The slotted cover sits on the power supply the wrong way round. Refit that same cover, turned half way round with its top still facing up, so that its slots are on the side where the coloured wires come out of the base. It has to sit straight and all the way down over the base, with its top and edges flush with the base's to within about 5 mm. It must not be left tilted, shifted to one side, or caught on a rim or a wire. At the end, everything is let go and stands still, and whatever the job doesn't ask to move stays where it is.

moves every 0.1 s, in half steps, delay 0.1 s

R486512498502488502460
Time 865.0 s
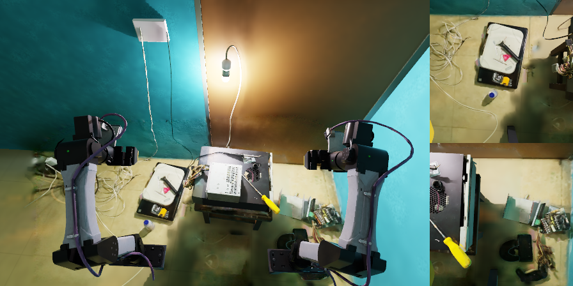C556 R595676346503589546600499496093 L416675351501588548600500498093

R470526495504478503460
R451540491507462505460
R435538489515452509479
R422532490521442510489
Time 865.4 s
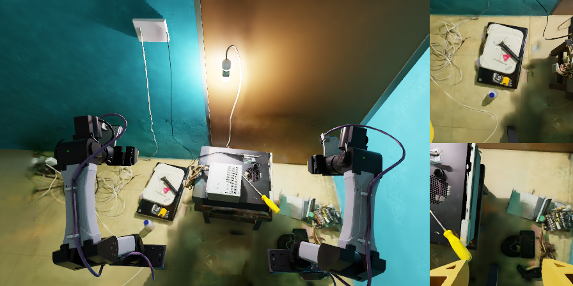C556 R593684344498591542600501504040 L416675351501588548600500498093

R420530494523438510500
R419532498523436510500
R419534500523436510500
R417534498522436512500
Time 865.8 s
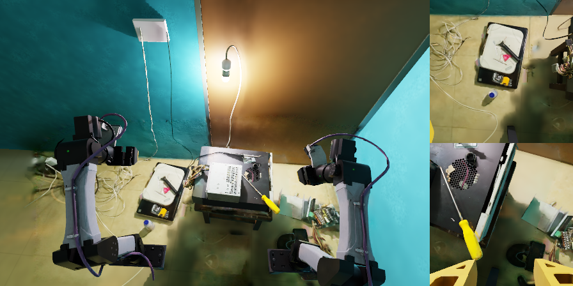C556 R583693341482588543596505529034 L416675351501588548600500498093

R417534498524436512500
R418532496524438512500
R418532496524436514500
R418532494524436514500
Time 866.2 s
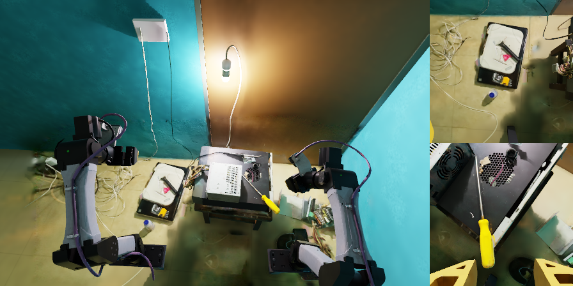C556 R572702340466585540583508555034 L416675351501588548600500498093

R418532494524438514500
R418536492522438514500
R418534494522438516500
R420538494522438516500
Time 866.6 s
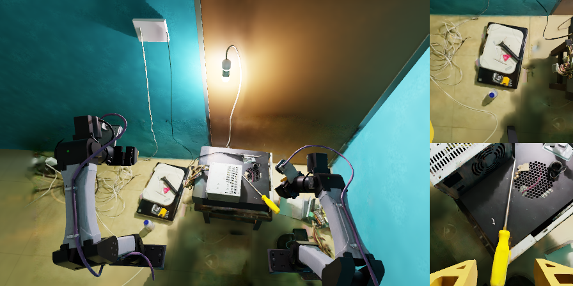C556 R561711338452581533565507576034 L416675351501588548600500498093

R420544494517438517500
R422546492517438517500
R426540493517440517500
R442524494515454517500
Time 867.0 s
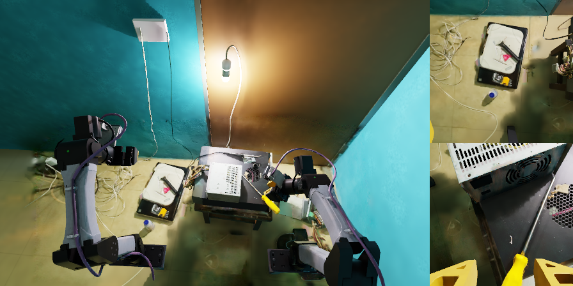C556 R551720337440577522541506591034 L416675351501588548600500498093

R448518493514460515500
R455516492512466514500
R455520490508468514500
R460518487504472513500
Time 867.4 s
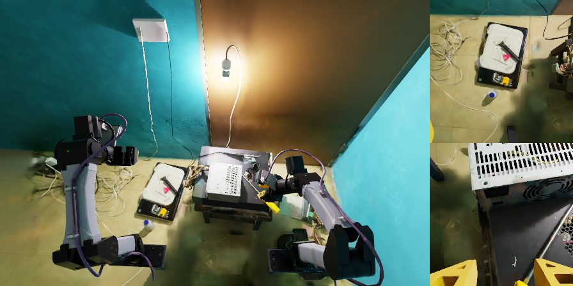C556 R545724338435574515524502597034 L416675351501588548600500498093

R466512488504474513500
R470508489502480513500
R472508487500486510500
R472508485498490510500
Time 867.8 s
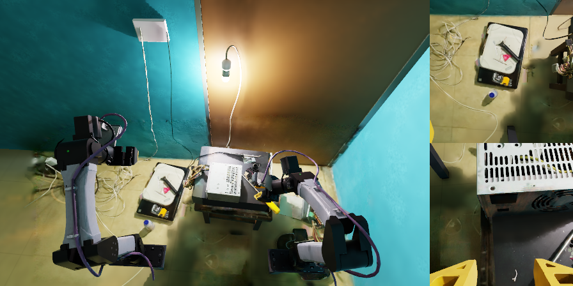C556 R542728338433573511516500599034 L416675351501588548600500498093

R472510485498492510500
R476508488496494509500
R480504488494496509500
R484500489492498509500
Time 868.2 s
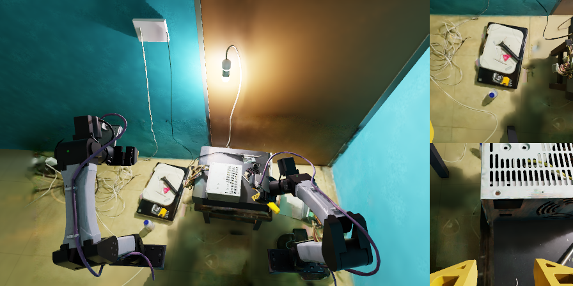C556 R540729338432573511513497599034 L416675351501588548600500498093

R486500485492498509500
R487500483492498509500
R487500483490498508500
R488498486493498507500
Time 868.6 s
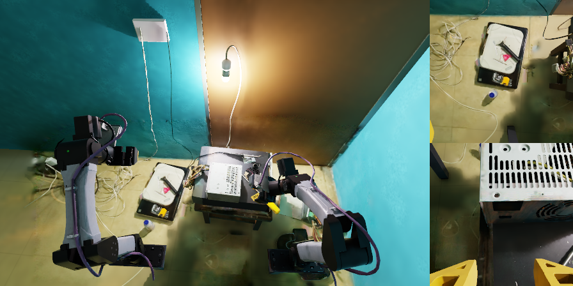C556 R539730337431572511513497599034 L416675351501588548600500498093

R492496490495498505500
R495498493
R499500496
R501502496
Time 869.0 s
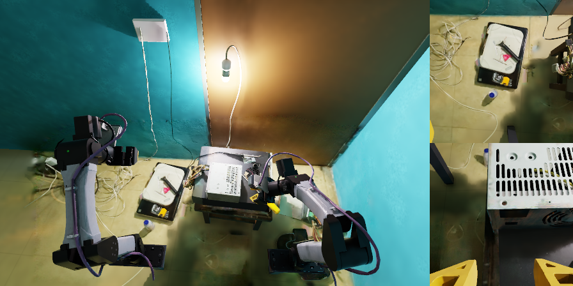C556 R538729336429570509512499599034 L416675351501588548600500498093

R501502496
hold
R489518494
R477536492
R469544492
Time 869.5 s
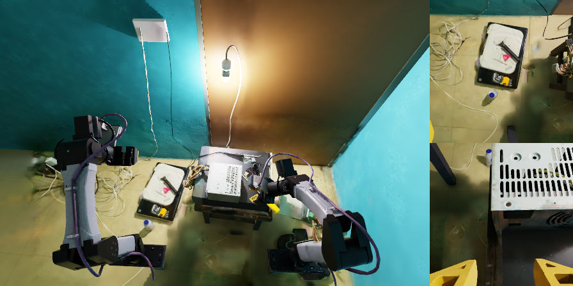C556 R537730335429570507511501599034 L416675351501588548600500498093

R468538507
R472526519510504500500
R477518526513506498500
R483516525513506498500
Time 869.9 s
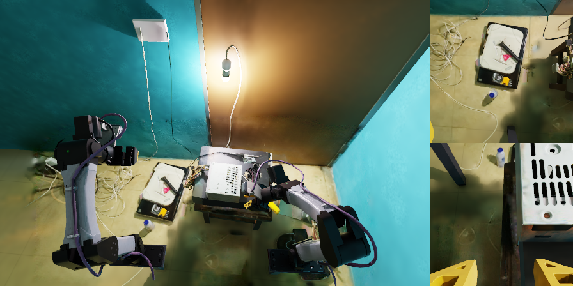C556 R531737331428569502509505599034 L416675351501588548600500498093

R485512526511506496500
R488510524511506496500
R488508524511506496500
R488508522511506496500
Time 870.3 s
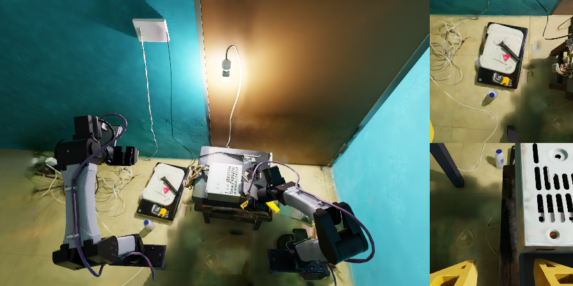C556 R528739332428569503509505599034 L416675351501588548600500498093

R488510522509504495500
R494508521509504495500
R498504522509506495500
R502500523511506496500
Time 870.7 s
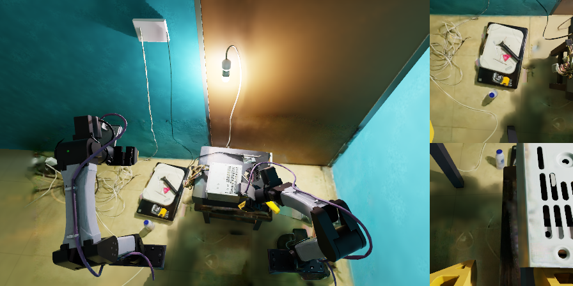C556 R526740332428569503509505599034 L416675351501588548600500498093

R502498521511504496500
R503500519511504496500
R503500519511504498500
R503498517509504497500
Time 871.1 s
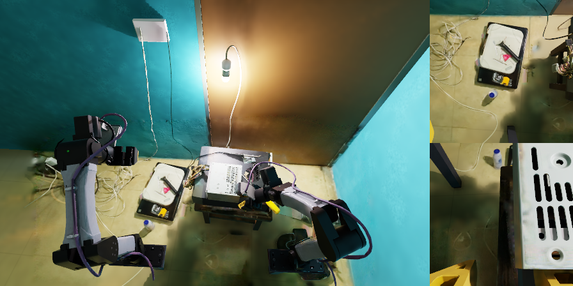C556 R526740333428570505510503599034 L416675351501588548600500498093

R502498511506502499500
R501498506
R501498504
hold
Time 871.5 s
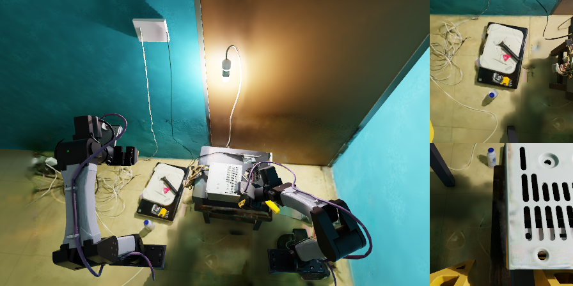C556 R526740334429570508511500599034 L416675351501588548600500498093

hold
hold
R500498500500500500465
R500498500500500500465
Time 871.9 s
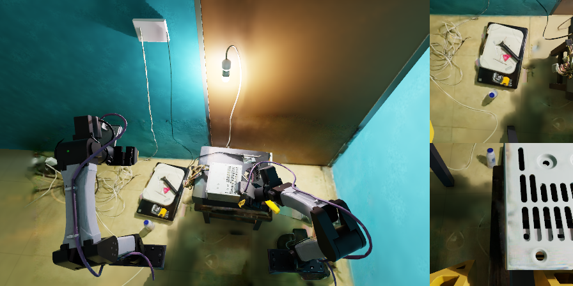C556 R526740334429570508511500599024 L416675351501588548600500498093

R500498500500500500486
hold
hold
hold
R500488498 L515506505505510497460
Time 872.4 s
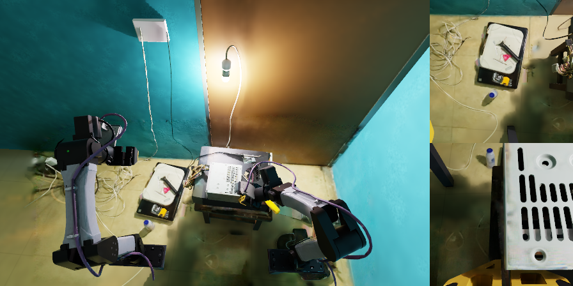C556 R526740334429570508511500599001 L416675351501588548600500498093

R502476498 L531514508509518494460
R502456498 L552520513517530487460
R502434500 L574512517525542484480
R498408500 L586502521532548481489
